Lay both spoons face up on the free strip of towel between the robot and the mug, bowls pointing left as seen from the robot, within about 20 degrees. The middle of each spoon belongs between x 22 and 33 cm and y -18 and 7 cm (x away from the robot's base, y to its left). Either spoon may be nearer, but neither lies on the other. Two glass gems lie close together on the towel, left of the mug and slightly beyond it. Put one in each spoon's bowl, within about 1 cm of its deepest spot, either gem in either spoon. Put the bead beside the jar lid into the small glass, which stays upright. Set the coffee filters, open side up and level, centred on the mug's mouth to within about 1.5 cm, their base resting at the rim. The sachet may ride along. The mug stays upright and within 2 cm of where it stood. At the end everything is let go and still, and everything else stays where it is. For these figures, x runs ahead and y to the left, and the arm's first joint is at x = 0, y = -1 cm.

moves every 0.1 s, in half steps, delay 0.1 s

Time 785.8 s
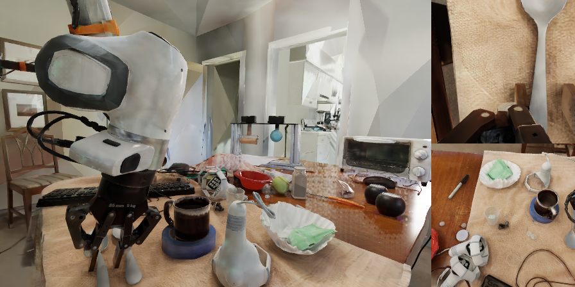C505 R456558335471596503581523554029e417395311

R502426508503488497506
R505406515506476494506
R512396532510466491500
R515396548511458488500
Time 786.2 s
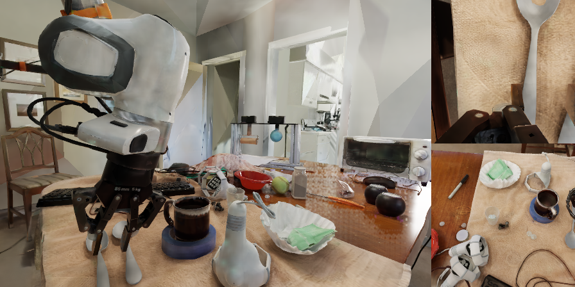C505 R458549337473596503577519561035e409394307

R517410564510454486500
R520426571509452487500
R514450552503462491500
R516462554502462493500
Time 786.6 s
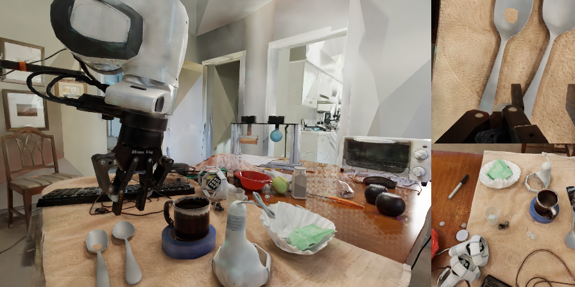C505 R462538348480598505564509577035e399393302

R522468558502458493500
R519476549501466496500
R524482558500462494500
R528490565498460494500
